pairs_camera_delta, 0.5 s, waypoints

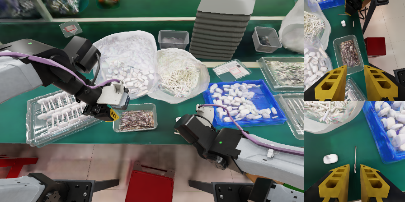R 176 97 530, 15 -16 97, 98 14 -13, 18. L -111 31 431, 53 50 68, -19 86 -48, 34. Camera 546, -2 -48 -88

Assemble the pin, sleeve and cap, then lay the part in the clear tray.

R: position x=+3 y=+10 z=+19 rotation rx=+0.6 ry=-0.4 rz=+1.3 grip=-4 | L: grip=-1
